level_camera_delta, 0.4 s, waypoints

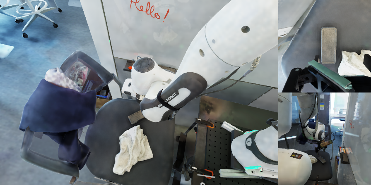R 20 719 327, 1 100 1, 49 0 -87, 88. Camera 843, 0 86 51, 100 0 0

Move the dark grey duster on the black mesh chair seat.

R487524505499499502500
